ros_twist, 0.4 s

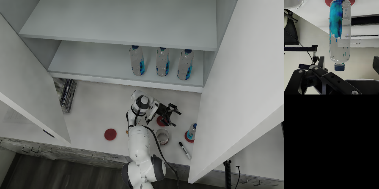R 656 -136 176, -38 -85 -37, 91 -41 -2, 88. Camera 148 -2 1408, 49 8 -87, 4 -100 -7

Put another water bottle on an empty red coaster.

twist: {linear: {x: 0.010, y: 0.150, z: 0.189}, angular: {x: 0.14, y: 0.04, z: 0.60}}
gripper: {position: 0.087}
